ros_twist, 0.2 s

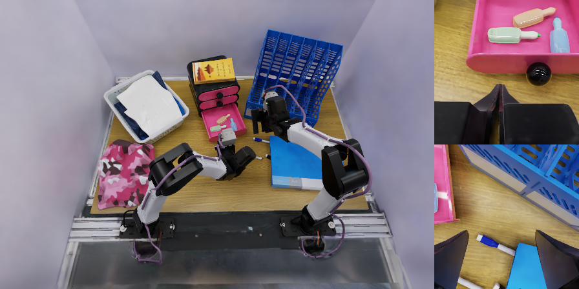R 413 -170 89, 71 13 -69, 20 -98 3, 84. L 344 20 36, 93 26 -27, 27 -96 0, 0. Camera -164 42 953, 48 -1 -87, -1 -100 0

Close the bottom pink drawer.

right_twist: {linear: {x: 0.000, y: 0.000, z: 0.000}, angular: {x: 0.00, y: 0.01, z: 0.01}}
right_gripper: {position: 0.084}
left_twist: {linear: {x: 0.040, y: 0.010, z: 0.004}, angular: {x: -0.01, y: 0.00, z: -0.01}}
left_gripper: {position: 0.000}
